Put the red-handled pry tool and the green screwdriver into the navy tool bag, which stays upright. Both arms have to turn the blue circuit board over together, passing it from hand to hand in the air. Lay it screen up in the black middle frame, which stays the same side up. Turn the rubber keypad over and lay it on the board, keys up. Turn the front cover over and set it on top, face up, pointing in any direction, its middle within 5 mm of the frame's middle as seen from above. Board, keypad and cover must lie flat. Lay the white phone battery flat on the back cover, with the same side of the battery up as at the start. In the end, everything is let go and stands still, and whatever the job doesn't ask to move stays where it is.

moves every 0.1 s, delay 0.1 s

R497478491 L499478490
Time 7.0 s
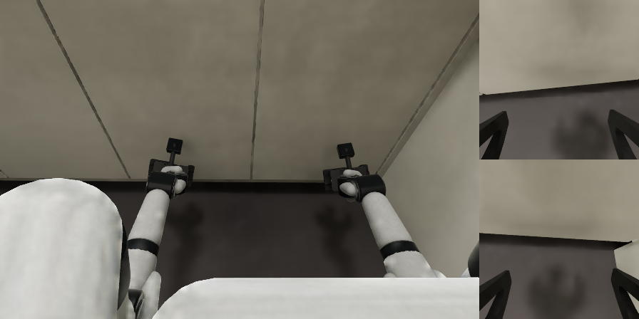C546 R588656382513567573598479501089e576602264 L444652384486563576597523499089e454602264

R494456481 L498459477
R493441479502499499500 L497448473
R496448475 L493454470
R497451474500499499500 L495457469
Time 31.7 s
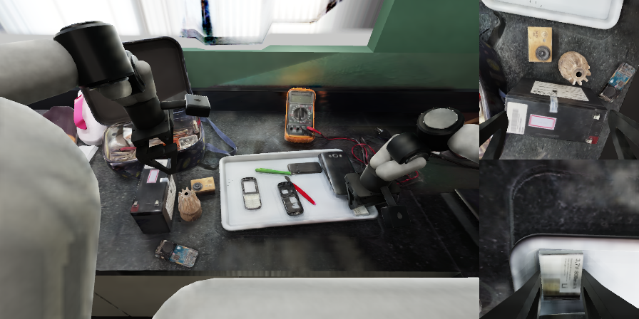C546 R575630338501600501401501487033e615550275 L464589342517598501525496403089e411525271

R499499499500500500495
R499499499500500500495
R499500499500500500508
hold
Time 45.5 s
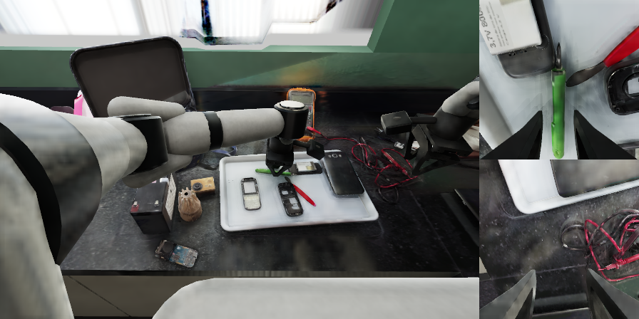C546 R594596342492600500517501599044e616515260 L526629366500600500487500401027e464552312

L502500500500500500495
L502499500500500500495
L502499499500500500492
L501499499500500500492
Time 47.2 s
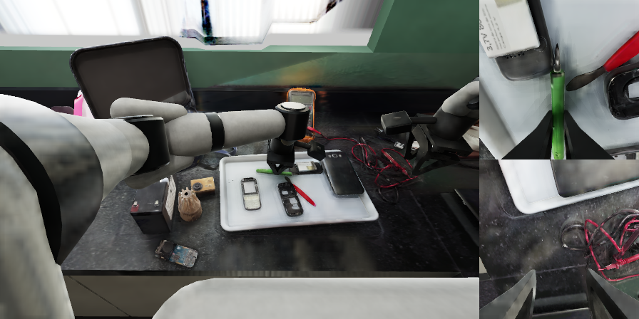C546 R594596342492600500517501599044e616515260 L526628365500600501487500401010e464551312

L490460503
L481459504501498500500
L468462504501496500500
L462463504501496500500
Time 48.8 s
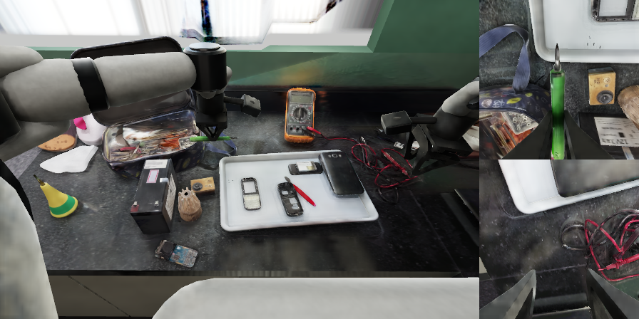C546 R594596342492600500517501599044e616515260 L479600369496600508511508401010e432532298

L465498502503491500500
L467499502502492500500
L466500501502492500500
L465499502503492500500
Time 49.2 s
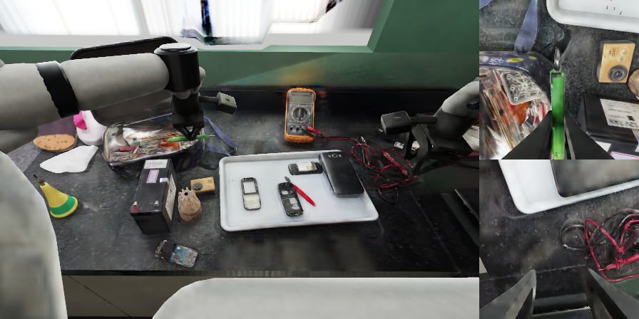C546 R594596342492600500517501599044e616515260 L467600370495599510521511403010e426531293

L466499502502493500500
L466499502502493500500
L468499503503493500500
L468499502503493500500
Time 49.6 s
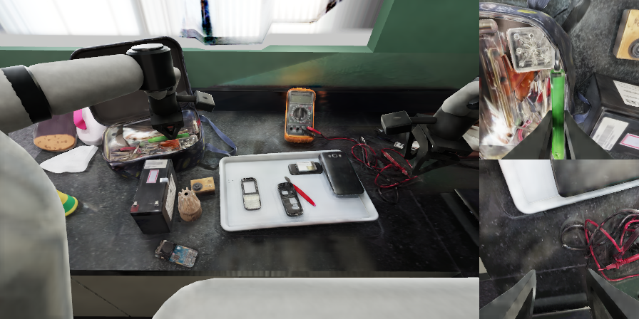C546 R594596342492600500517501599044e616515260 L453600370494599513531515406010e422531289

L481499501501496499500
L485499501501497499500
L486498502501497500500
L484499502501496500500
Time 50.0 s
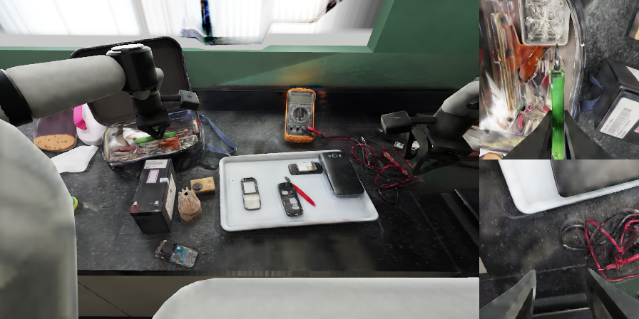C546 R594596342492600500517501599044e616515260 L447600370493599514535516408010e420531286

L486498502501496500500
L488498502502497500500
L490498502
L491498501501498500500
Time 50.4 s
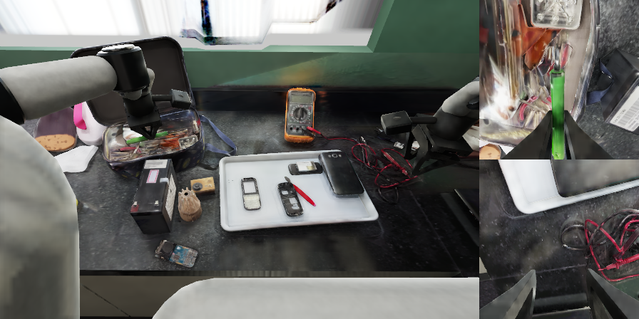C546 R594596342492600500517501599044e616515260 L442600371492599515539517409010e419531285

L492498502
L491498502501498499500
L492498502
L496498501
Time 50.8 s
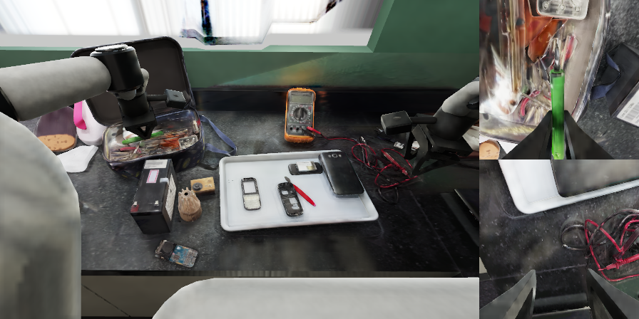C546 R594596342492600500517501599044e616515260 L439600371492598516541517410010e418531284

L498498501
L499497501
L499497501
L500497502
L500498501
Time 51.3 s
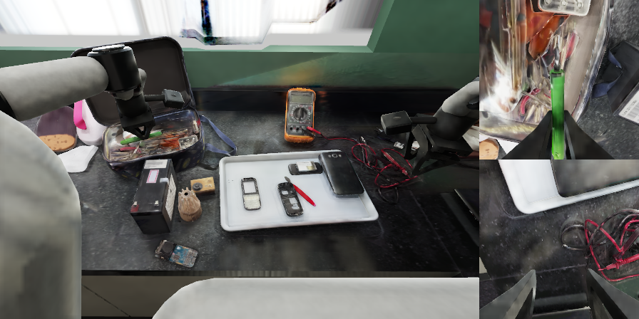C546 R594596342492600500517501599044e616515260 L439600371493598516541517410010e418531284

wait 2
L499510502
L498522504
L497529503
L501525502
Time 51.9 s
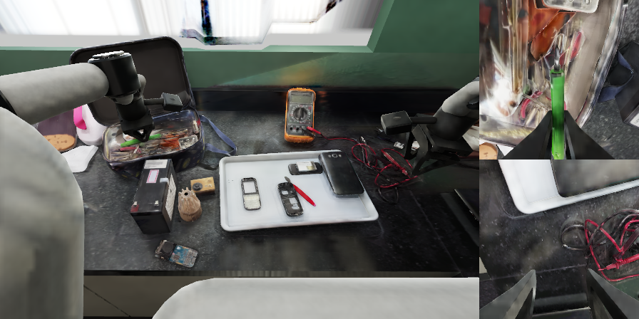C546 R594596342492600500517501599044e616515260 L438607372493599515542517411010e418534285

L501517504
L500508504
L500506503
L500507503
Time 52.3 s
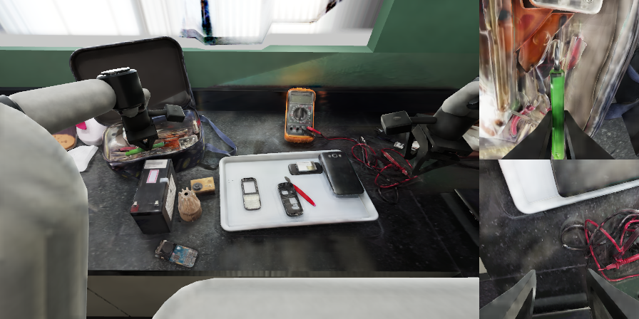C546 R594596342492600500517501599044e616515260 L438612373493599516541517411010e419538286

L499509502
L501508502
L501507503
L500506503
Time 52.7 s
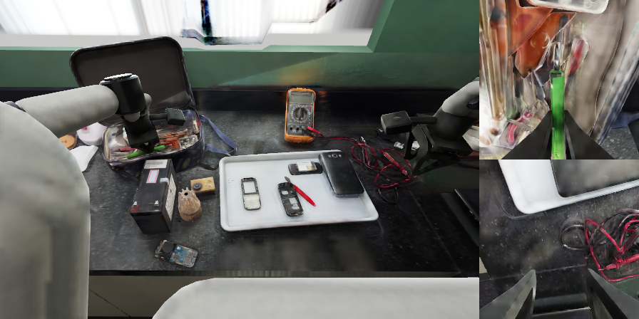C546 R594596342492600500517501599044e616515260 L437615373493599515541517411010e419540287

L500507502
L500504502500500501514
L501501502500500501512
L501499501500500501508
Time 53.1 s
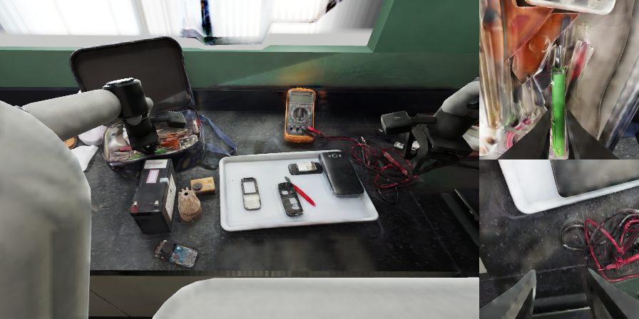C546 R594596342492600500517501599044e616515260 L437617374493599516541517411021e420541287

hold
hold
hold
hold
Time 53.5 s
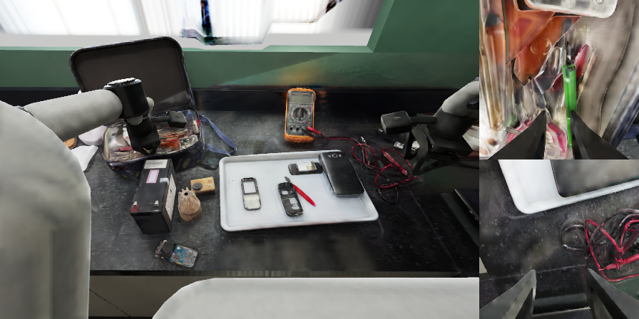C546 R594596342492600500517501599044e616515260 L438617374493598516541518410021e420541288

hold
hold
hold
L501481497
L503462494
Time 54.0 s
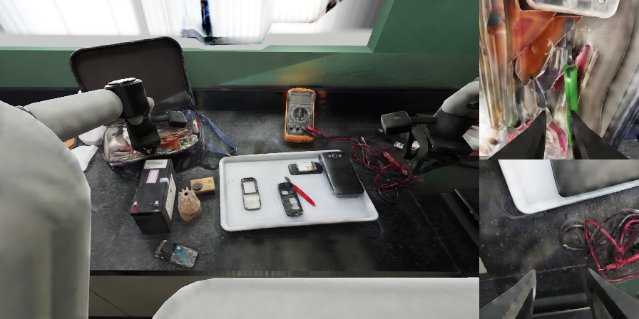C546 R594596342492600500517501599044e616515260 L437616374492598515542518411021e419539287

L506451494501502499500
L508453493501503500500
L519472490499508500500
L531487488497514500500
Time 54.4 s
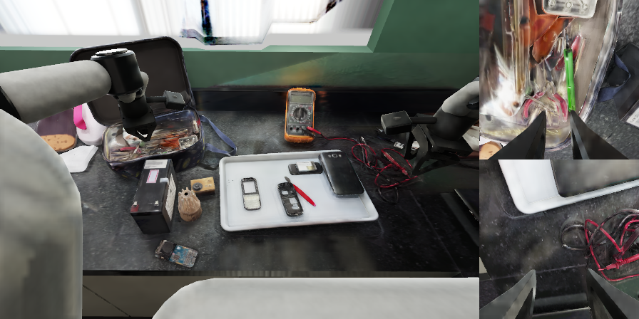C546 R594596342492600500517501599044e616515260 L440599372492598517538519409021e418531285

L525497491497511500500
L526498492498512500500
L533497493499515500500
L532498492498514499500
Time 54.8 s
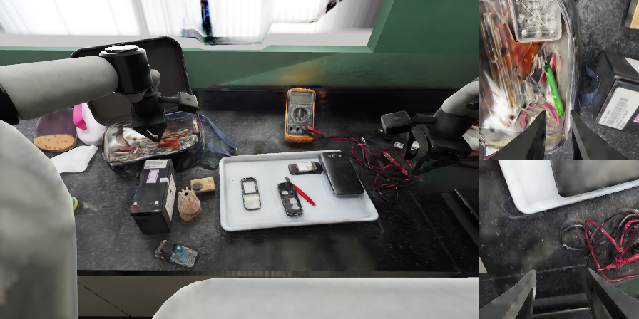C546 R594596342492600500517501599045e616515260 L451599368494599515521516404021e419529285

L532498492498514499500
L534498491498516500500
L532499492498514500500
L533498492498514500500
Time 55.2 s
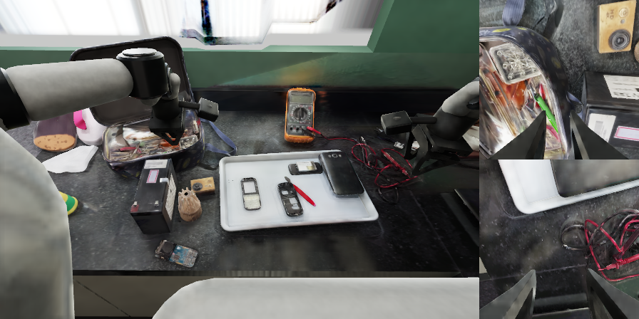C546 R594596342492600500517501599045e616515260 L463599365496599513504513401021e421528286

L535498491498516500500
L532498491498514500500
L532498491498514500500
L534498490498516500500
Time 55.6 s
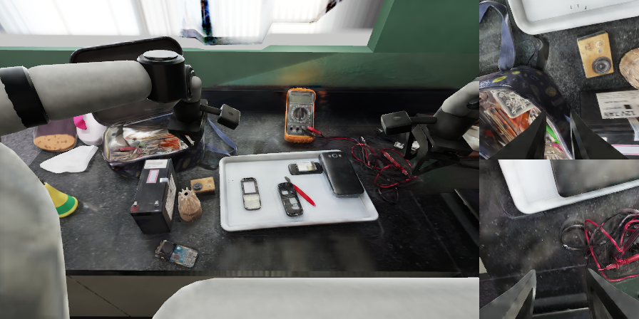C546 R594596342492600500517501599045e616515260 L473599363497599512487511402021e423529289

L532498491498515500500
L533498491498515500500
L535498490497516500500
L531499491497514500500
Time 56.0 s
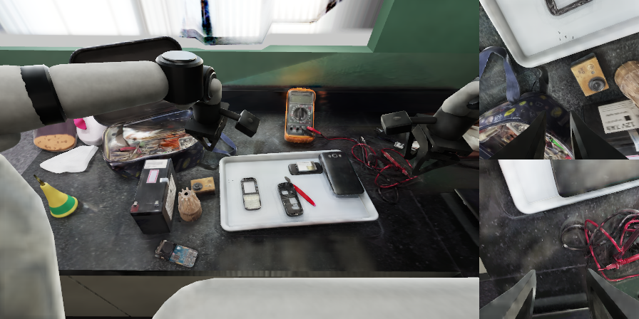C546 R594596342492600500517501599045e616515260 L487599359499600509466508406021e426529292

L530499491498514500500
L533499490498516500500
L529499491498513500500
L529499491498513501500
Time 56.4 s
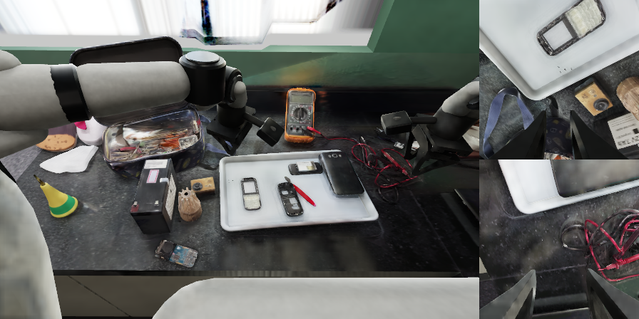C546 R594596342492600500517501599045e616515260 L499599356501600507449507414021e430530296

L532499491498515501500
L529499491498514500500
L530499491498514500500
L531500491497515501500e520494513
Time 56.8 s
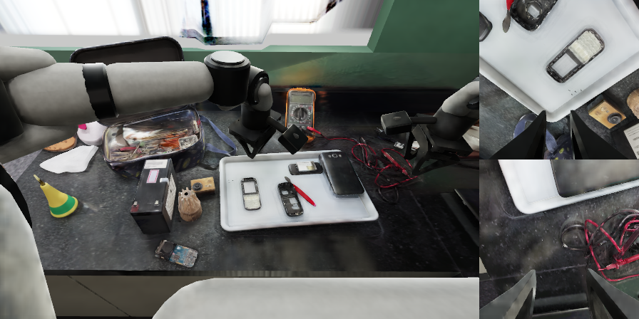C546 R594596342492600500517501599045e616515260 L510598353501600505435504424021e436531301

L527500491498512501500e519491511
L531500491499511500500
L534504492499511500500
L528506490498510500500
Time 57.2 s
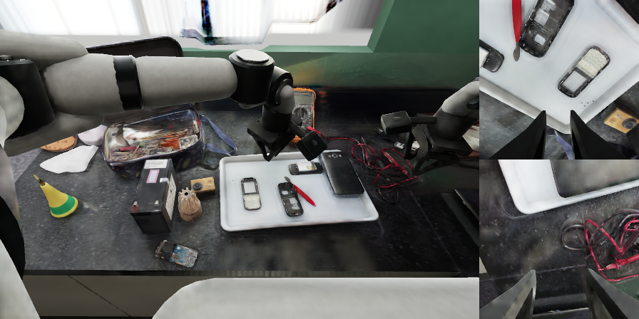C546 R594596342492600500517501599045e616515260 L521599351500600503424502435021e443531305

L527510489498507500500
L528514491498505500500e523502510
L525514490498504500500e522500508
L528513490499503499500
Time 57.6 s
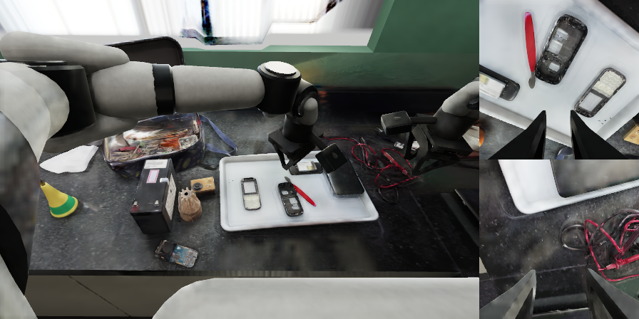C546 R594596342492600500517501599045e616515260 L531606347499600500419499441021e451534309

L530513494
L527515493
L522518490
L518516495
